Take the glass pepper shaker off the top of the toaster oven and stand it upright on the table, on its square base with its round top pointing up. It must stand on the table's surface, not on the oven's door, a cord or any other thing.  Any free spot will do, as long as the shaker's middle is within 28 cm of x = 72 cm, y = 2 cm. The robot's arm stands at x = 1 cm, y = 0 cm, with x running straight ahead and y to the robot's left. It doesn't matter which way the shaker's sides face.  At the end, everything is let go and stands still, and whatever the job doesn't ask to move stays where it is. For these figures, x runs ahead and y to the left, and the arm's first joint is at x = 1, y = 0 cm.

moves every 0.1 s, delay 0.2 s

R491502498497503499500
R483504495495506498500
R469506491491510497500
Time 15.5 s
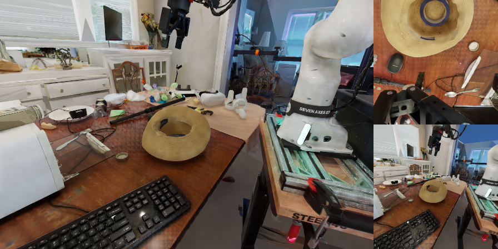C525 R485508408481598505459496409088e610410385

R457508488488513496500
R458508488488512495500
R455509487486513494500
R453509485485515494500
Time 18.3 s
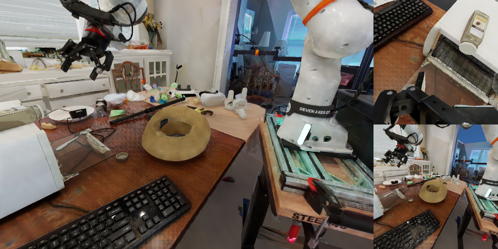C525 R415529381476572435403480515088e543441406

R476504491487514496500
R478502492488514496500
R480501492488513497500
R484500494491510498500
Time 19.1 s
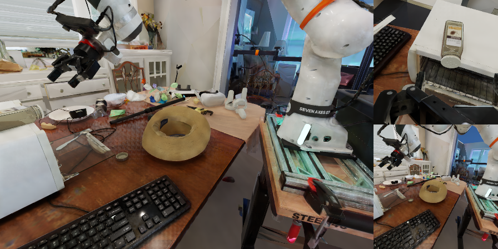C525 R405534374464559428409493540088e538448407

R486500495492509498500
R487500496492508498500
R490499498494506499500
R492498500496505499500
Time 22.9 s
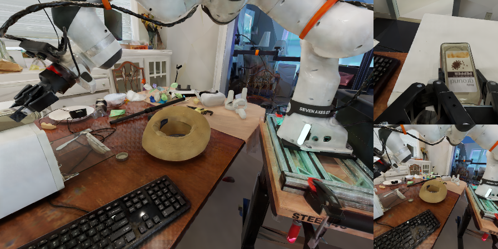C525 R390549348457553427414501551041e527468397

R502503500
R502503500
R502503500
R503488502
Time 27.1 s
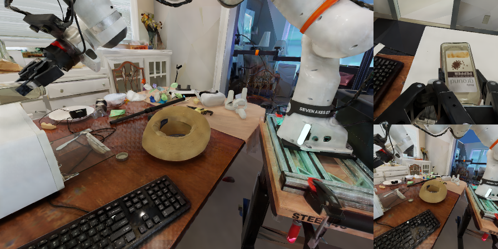C525 R393534355457554427414499550041e532455400

R534500535511494496490
R538502533511493495490
R541505535513492495490
R544507540515492495490
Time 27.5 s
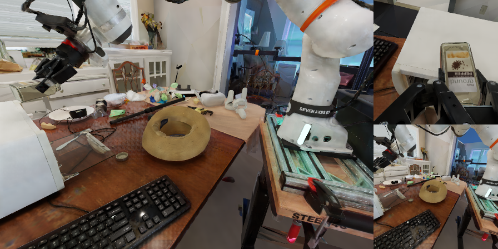C525 R396534367458560432413493548041e534452402

R539505531511494495490
R540506532512493495490
R542509535514492494490
R544511539516492494490
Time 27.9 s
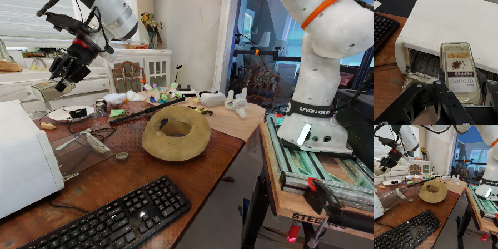C525 R401536377461568438411489543041e537448403

R544514542518491494490
R545516543519491494490
R542515537518492494490
R541518536519491494490
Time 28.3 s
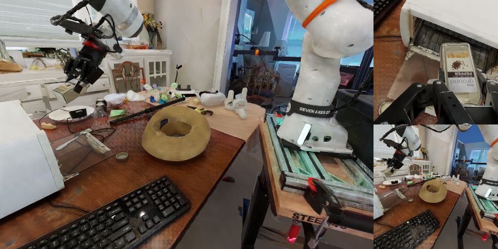C525 R408540388466577446408485536041e539445404

R540520536521491495490
R535517529518493496490
R534520529519493496490
R534524531522492496490
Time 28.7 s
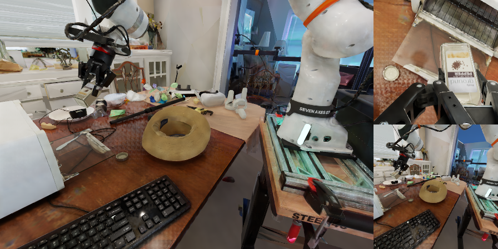C525 R415547398472587458405482525041e540443403

R530518526518493496490
R529521525519493496490
R529524527521492496490
R528530528524491496490
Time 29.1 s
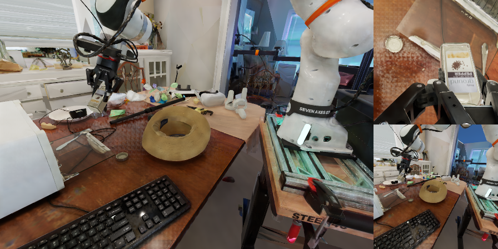C525 R419554405476593472403480516041e540442400

R528534527526491495490
R524537524526491495490
R521539522526492496490
R518539519526492496490
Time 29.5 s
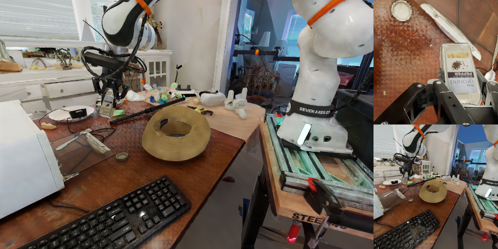C525 R424563412480598491402480501041e539443396

R516539519527492496490
R514537517527492496490
R512534516526492497490
R510523514519494498490
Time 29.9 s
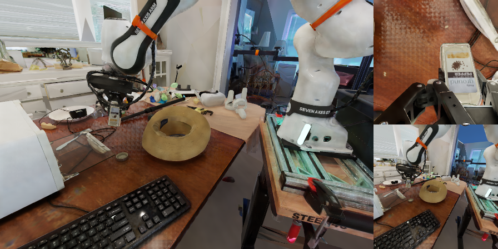C525 R427575415482597514402484487041e536448387

R509519514518495498490
R508515516517495498490
R508513517517495498490
R506509514513497498490
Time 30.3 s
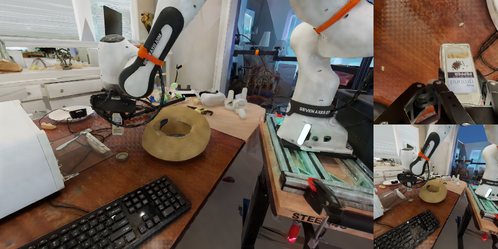C525 R428584416482593531403489477041e533455377

R506508513512498499490
R504506513511498499490
R504505514511498499490
R503506513510498499490
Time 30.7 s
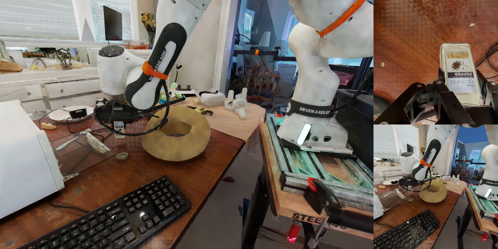C525 R429588417481589541404493472041e532460371

R503507513510498499490
R503507513510498499490
R503504513508499499490
R503501513507499499490
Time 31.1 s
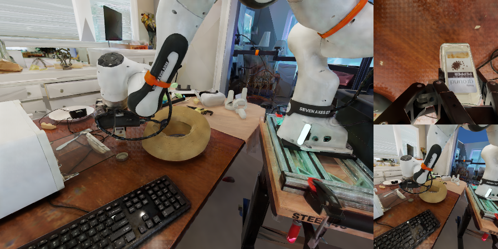C525 R429590417480587546405495469041e531463367

R503498513505500499490
R504496514504500500490
R504495513504501500490
R505495513504501499490
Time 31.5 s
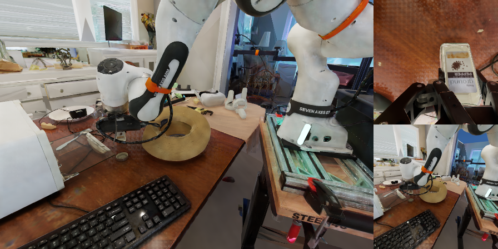C525 R429592417480585549406496467041e531466365

R505497510503501499490
R506499506
R506500502
R505500500
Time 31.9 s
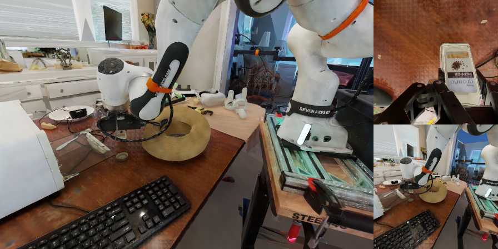C525 R429591420479583551406497467041e531466365

R504500500
R503499500
R502499500
R502499500
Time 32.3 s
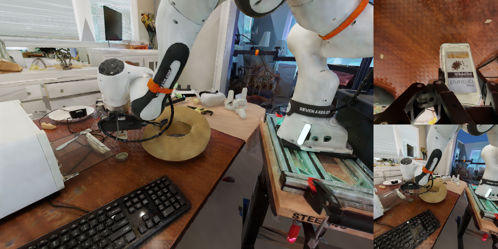C525 R430591420480583552405498468041e531466365

hold
hold
hold
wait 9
R500503499
